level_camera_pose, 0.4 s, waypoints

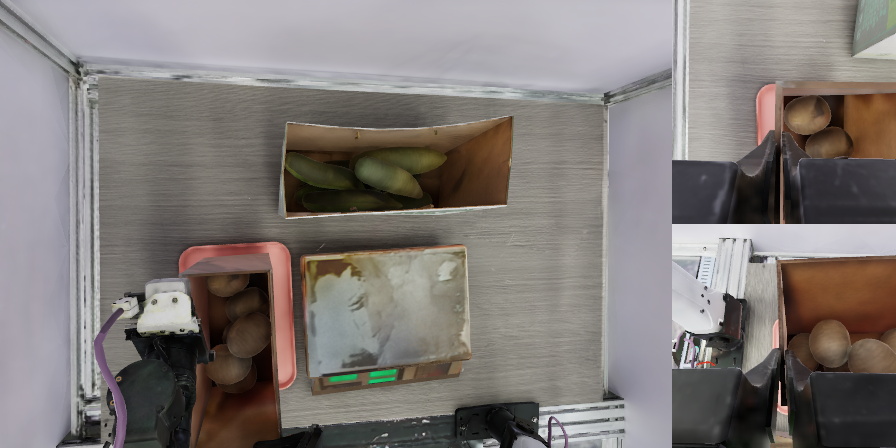R -9 566 -321, -92 39 -3, -3 1 100, 5. L -112 592 -115, -3 69 72, 100 0 4, 4. Camera 852, 17 99 -1, 99 -17 0
R498642170408539497497501600005 L472648221497569572600500504004

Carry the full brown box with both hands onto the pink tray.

R497646169407537497497501600000 L472654220497569572600500503000
